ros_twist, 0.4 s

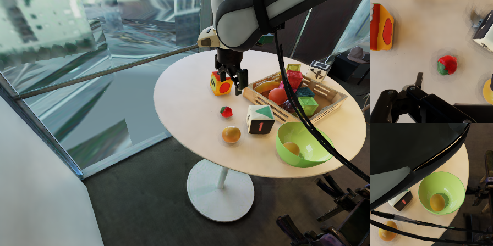R 669 17 136, -4 -22 -97, -99 15 1, 88. Camera 316 441 499, 58 -38 -72, -55 -83 0

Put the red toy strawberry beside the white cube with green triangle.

twist: {linear: {x: 0.000, y: -0.001, z: -0.001}, angular: {x: 0.00, y: 0.00, z: 0.00}}
gripper: {position: 0.088}
